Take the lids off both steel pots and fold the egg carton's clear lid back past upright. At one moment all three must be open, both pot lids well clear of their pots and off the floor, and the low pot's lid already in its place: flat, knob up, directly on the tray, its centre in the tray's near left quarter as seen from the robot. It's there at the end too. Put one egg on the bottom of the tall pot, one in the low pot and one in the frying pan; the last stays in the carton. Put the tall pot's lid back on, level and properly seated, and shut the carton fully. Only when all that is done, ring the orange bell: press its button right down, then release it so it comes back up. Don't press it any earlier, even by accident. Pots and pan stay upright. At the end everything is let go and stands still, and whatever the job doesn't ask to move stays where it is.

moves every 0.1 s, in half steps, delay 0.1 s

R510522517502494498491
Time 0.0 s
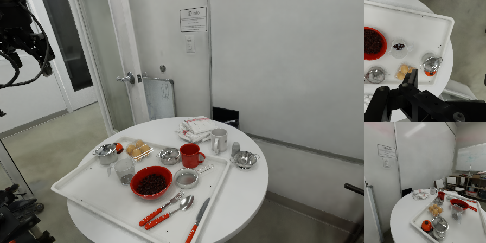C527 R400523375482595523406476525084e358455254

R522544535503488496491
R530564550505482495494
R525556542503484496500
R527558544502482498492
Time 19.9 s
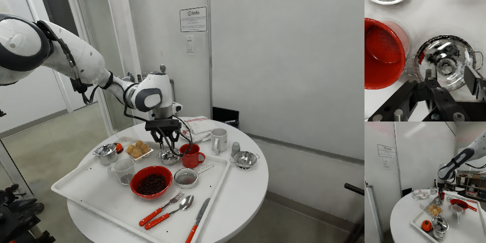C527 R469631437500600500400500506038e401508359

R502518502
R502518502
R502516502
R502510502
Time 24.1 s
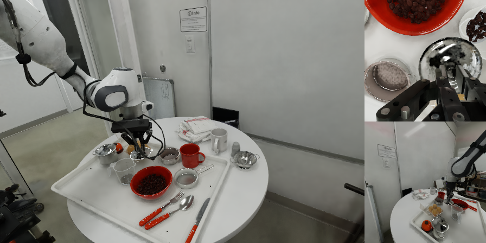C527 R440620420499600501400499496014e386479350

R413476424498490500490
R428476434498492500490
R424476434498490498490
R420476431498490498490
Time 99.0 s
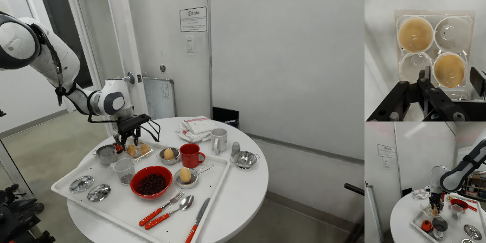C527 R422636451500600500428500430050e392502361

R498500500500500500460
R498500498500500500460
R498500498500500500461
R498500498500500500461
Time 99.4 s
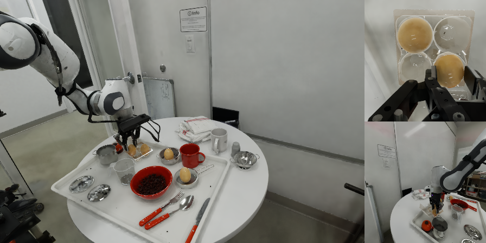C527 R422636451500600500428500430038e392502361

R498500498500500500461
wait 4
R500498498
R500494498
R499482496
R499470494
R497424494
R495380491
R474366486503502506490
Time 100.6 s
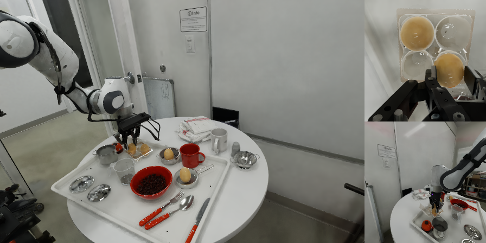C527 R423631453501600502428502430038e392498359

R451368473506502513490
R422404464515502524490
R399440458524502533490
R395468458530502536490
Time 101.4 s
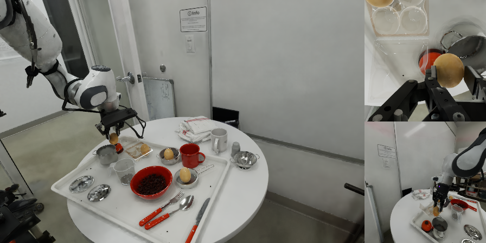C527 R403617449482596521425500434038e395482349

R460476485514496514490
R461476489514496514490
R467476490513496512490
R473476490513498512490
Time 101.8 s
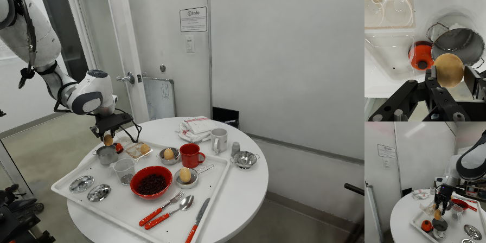C527 R398617448476593527425500434038e398481347

R475478493511498509490
R477478493511498509490
R476478495511496509490
R480480495511496508490
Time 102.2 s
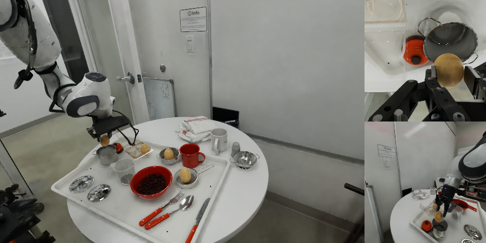C527 R394617447473591531424499435038e400480345

R488480498509496505490
R494482499505498505490
R496484501505498505490
R496482503506498503490
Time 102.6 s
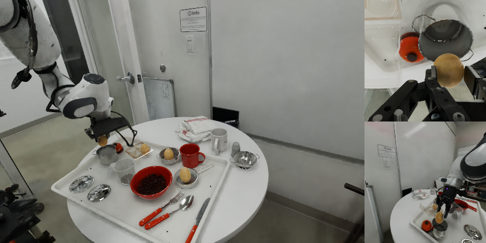C527 R393617446471590533425499434038e402480344

R497484504
R500488500
R500492498
R500494498
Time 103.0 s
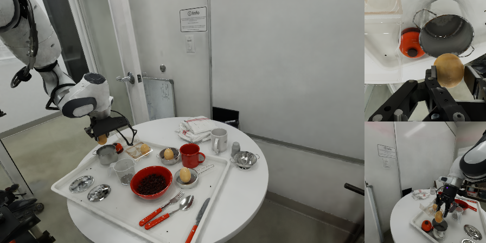C527 R392615447470589535425500434038e403480343

R498496498
hold
hold
hold
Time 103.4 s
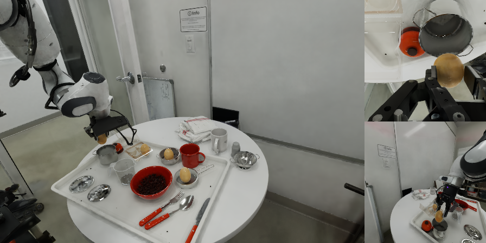C527 R392614446470589535425500434038e403479343

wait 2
R500528500
R502556500
R502576502
R503588506
R505576511
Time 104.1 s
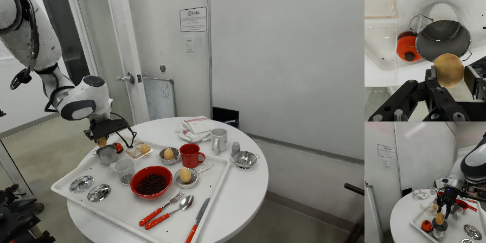C527 R392620444470589534425500434038e404482344

R506568517
R507558523
R509554523
R509544523
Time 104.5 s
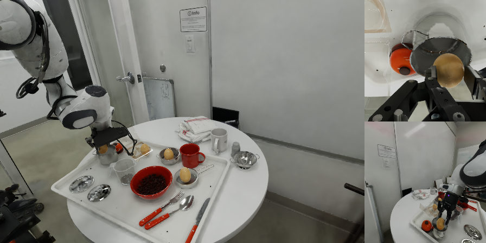C527 R391627444470589534425499434038e406487347

R509542521
R507538521
R508538519
R508540519
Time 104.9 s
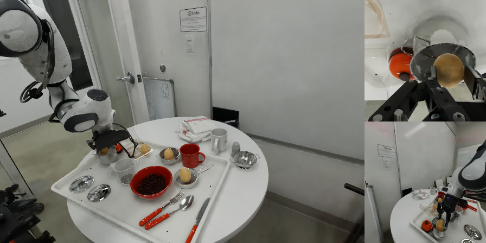C527 R391630444469589534425499434038e407489348

R508542519
R508542519
R508536519
R508530517
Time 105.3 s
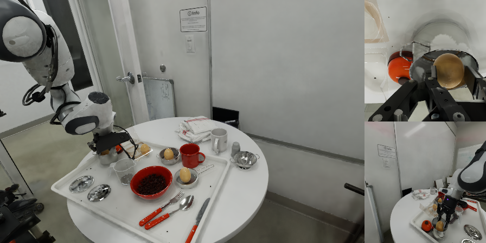C527 R391633444469589534425499434038e407491349

R508524517
R508522517
R508522517
R508522517
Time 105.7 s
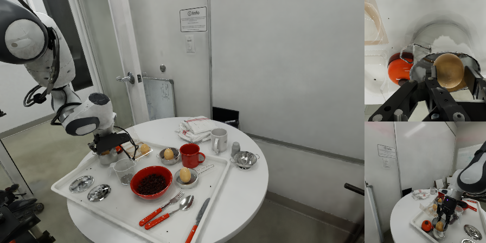C527 R392633444469589534425499434038e408493350

R506520513
R503516510
R501510506
R499502504
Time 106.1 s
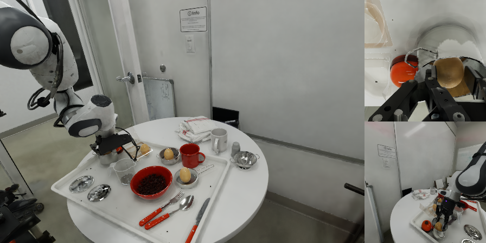C527 R392636446470589534425500434038e408495351

hold
R500494500
R500496498
R501496496
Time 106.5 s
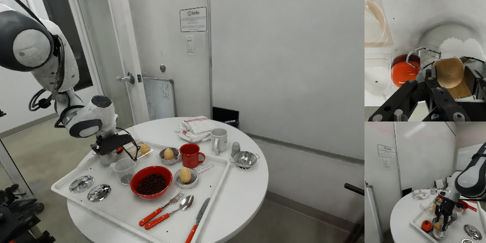C527 R392637447470589535425501433038e408496351

R501496496
R501496496
R501496496
R499496496
R499496496
R499496496
R499496496
R499496496
R499496496
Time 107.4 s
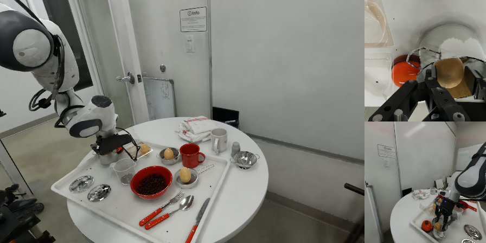C527 R392636447470589535425500434038e408495351

R499496494
R499498494
R499500496
hold
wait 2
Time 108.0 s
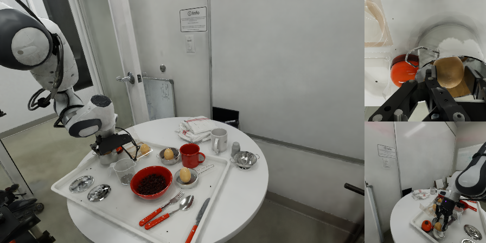C527 R392636446470589534425500434038e408495351

hold
R502500500500500500514
R502500500500500500514
R500500500500500500514
R500500500500500500508
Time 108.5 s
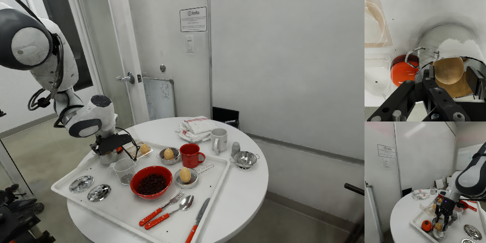C527 R392636446470589534425500434051e408495351

hold
hold
hold
hold
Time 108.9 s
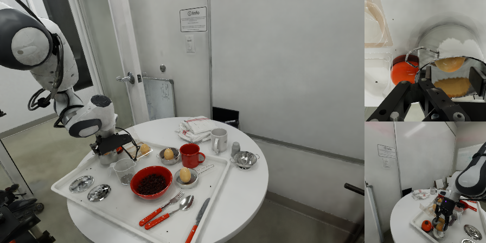C527 R392636446470589534425500434051e408494350

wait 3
R499458496
R497416492
R485410464491504495500
R470418436481510491500
R470446436481508491500
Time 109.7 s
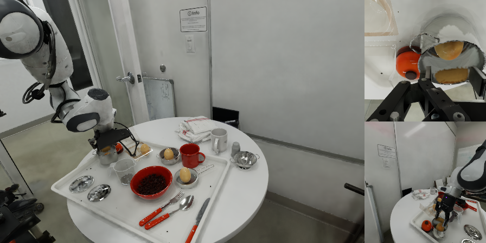C527 R392627444473590533423500436051e403487348

R463470425479510489491
R463488414476512487491
R467500413476512487494
R464502408474514486495
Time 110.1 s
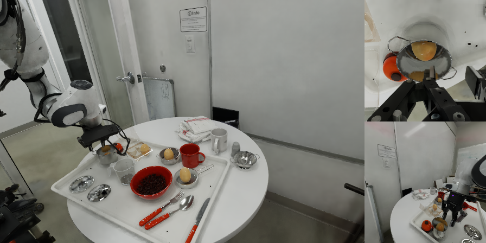C527 R387624434481595525420499441042e391477346

R462500406474514484494
R463498410476514487500
R463498412476514485495
R465500417476514487495
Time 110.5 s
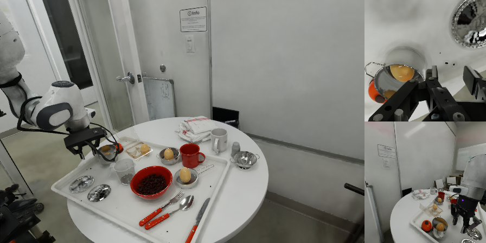C527 R382624421490599514415499447035e379472345

R469500425478512487500
R475500442483508492500
R482508455487506494500
R488516466490504497500
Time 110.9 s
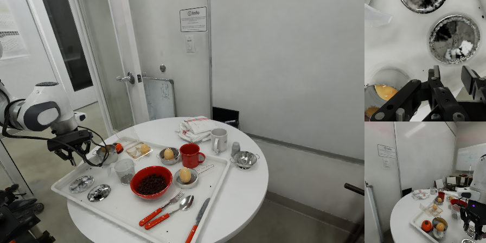C527 R378625412497600505412500453031e370469343

R493522473492502497500
R492522481492500497500
R492524485494500497500
R489524489494500497500
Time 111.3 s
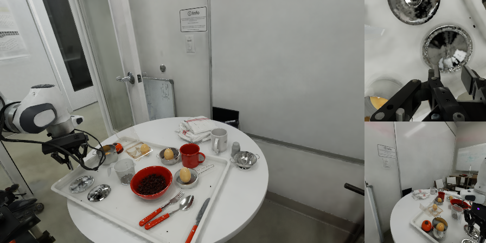C527 R377626408498600503411500455031e368469343

R491528489
R491530491494498499500
R495528495
R496524499
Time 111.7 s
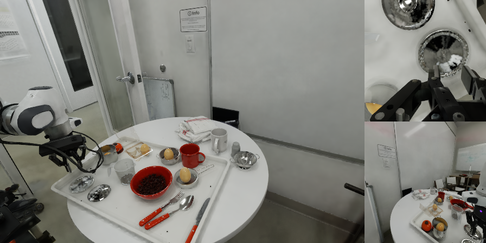C527 R376627406499600501410499456031e367469343

R496522503
R495518505
R497516508
R497512510
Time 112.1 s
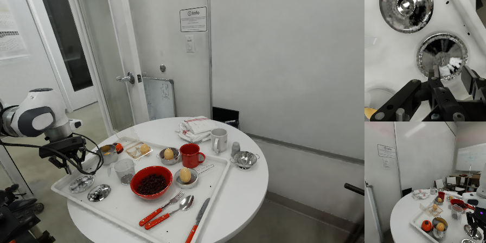C527 R376629405499600500410499456031e367470344

R499508510
R497504506
hold
hold
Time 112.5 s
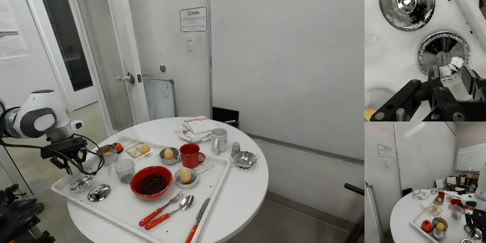C527 R376630406499600500411499455031e366471345

hold
hold
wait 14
R500520500
R500538500
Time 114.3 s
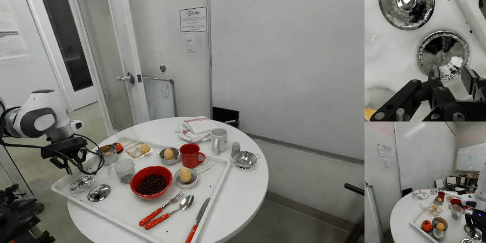C527 R376630406499600500411499455031e367471345

R502544500
R504554503
R505556509
R504556515
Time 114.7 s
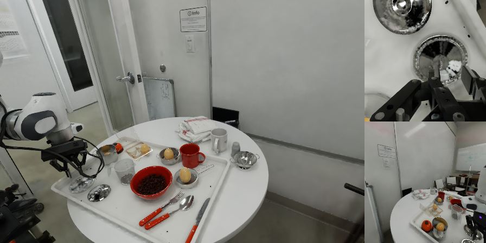C527 R375634404498600498411497454031e368473347

R504550517504502497500
R504546519504502497500
R504544519504502497500
R504542519504502497500
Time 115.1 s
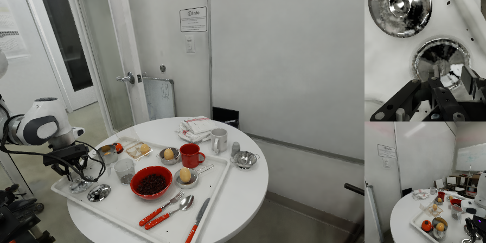C527 R375638404498600498411498454031e368476349

R504542519504502499500
R504540519504502499500
R504536517506502499500
R504530517506502497500
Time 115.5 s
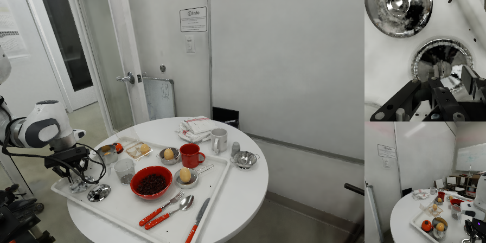C527 R375640404498600498411498454031e368478351

R504526515
R502522514
R502522514
R502522514
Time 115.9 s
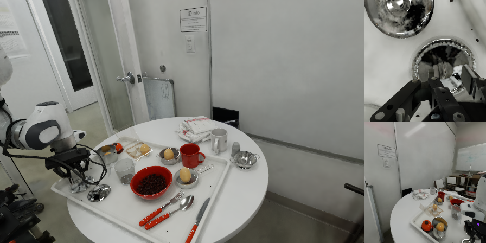C527 R376641405499600499411498454031e368479352

R500520512
R501516508
R499510506
R499502504
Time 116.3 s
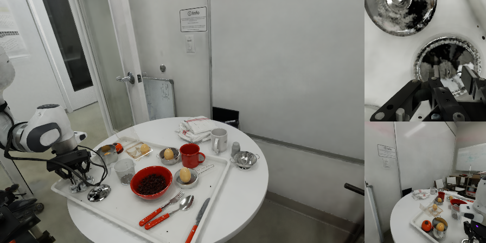C527 R376644406500600500411500455031e368481353

hold
R502494500
R504494499
R504494497
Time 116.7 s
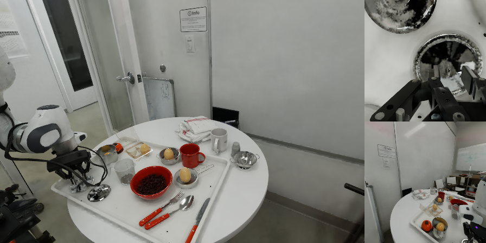C527 R375644407500600501411500455031e367482354

R504494497
R503494496
R501494496
R499496496
R499496496
R499496496
R499496496
R499496496
R499496496
R499496496
R501498496
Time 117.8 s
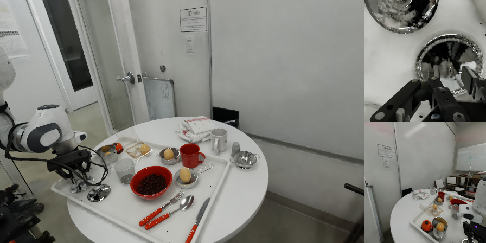C527 R376644407500600501411500455031e367482354

R501498496
hold
hold
hold
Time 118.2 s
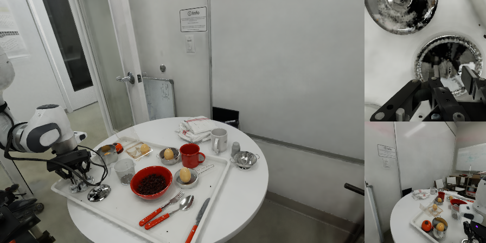C527 R376644406500600501411500455031e367481354

hold
R500500500498500502468
R500500500498500502468
R500500502500500500471
R501500504500500500480
